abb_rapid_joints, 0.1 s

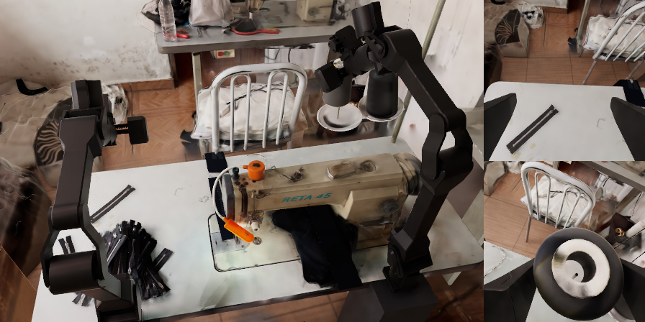R joints 11 92 111 -60 5 -15, 415 -265 358, 75 6 -66, 29 -93 25, 59. L joints -1 71 73 -44 1 0, 354 323 280, 75 -3 -66, -2 -100 2, 86. Camera -409 143 895, 70 -13 -70, -18 -98 0
T_ROB_R: MoveAbsJ [11.2,92.0,110.5,-60.2,5.0,-14.6], vmax, fine, tool0;
T_ROB_R: g_MoveTo 58.9;
T_ROB_L: MoveAbsJ [-0.7,70.6,73.2,-43.7,0.9,-0.4], vmax, fine, tool0;
T_ROB_L: g_MoveTo 85.6;

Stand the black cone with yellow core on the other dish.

T_ROB_R: MoveAbsJ [8.2,88.7,101.1,-53.8,2.9,-16.7], vmax, fine, tool0;
T_ROB_R: g_MoveTo 18.3;
